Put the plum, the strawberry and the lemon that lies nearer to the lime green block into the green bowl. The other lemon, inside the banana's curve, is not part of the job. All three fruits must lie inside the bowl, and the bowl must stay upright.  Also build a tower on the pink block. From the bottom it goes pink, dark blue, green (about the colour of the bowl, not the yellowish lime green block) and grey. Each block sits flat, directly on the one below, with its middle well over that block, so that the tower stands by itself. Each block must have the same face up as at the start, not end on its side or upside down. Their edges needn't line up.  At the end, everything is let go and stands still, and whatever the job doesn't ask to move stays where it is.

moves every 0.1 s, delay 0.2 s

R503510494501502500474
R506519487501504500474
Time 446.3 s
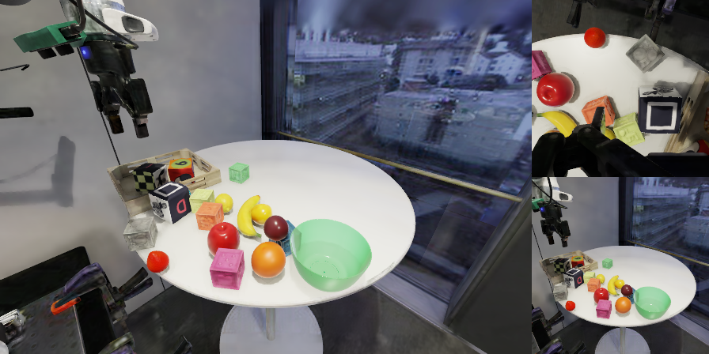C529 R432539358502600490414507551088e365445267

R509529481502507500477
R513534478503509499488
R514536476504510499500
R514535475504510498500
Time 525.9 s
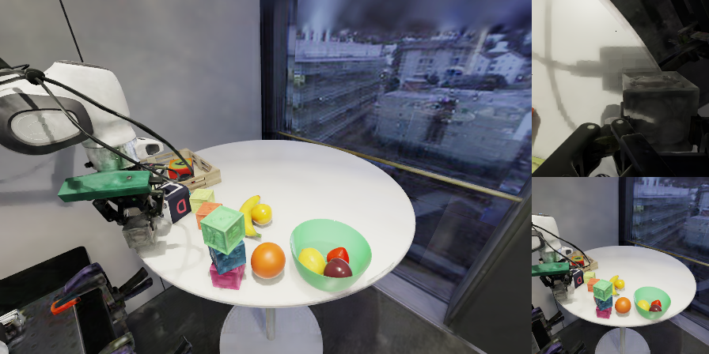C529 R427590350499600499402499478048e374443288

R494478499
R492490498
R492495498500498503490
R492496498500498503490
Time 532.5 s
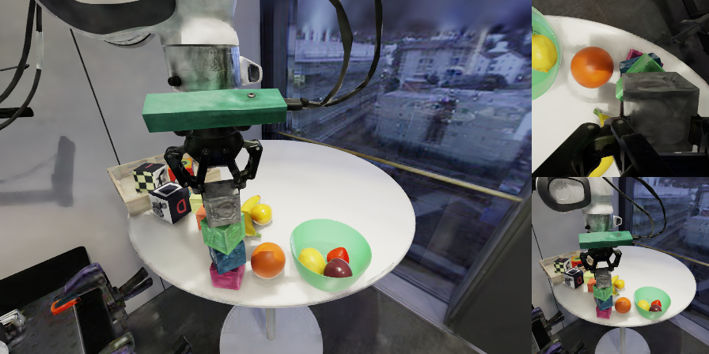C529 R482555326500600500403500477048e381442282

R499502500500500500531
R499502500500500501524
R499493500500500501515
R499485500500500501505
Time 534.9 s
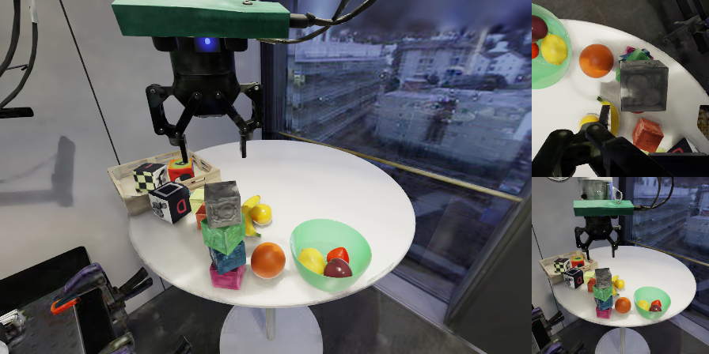C529 R482537326500600500403499477079e375442279

hold
hold
hold
hold
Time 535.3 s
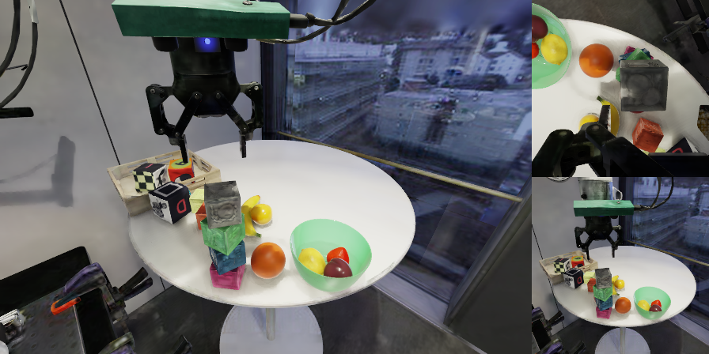C529 R482537326499600500403499477079e375442279

hold
hold
hold
hold
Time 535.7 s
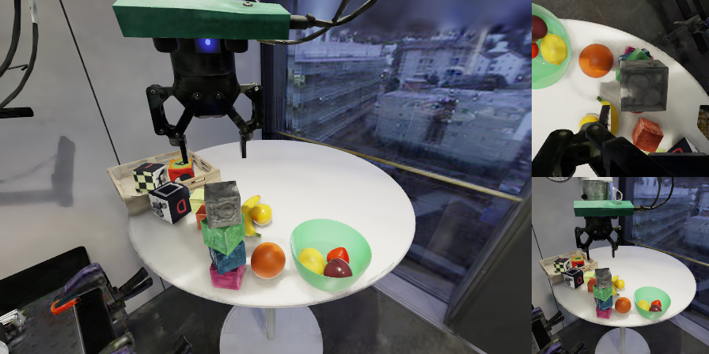C529 R482537326499600500403499477079e375442279

hold
hold
hold
hold
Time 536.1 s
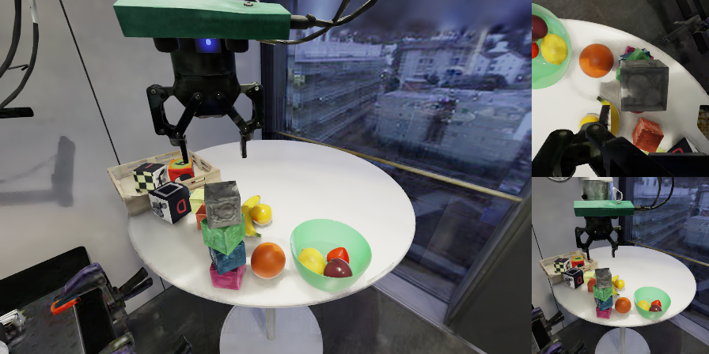C529 R482537326499600500403499477079e375442279

done
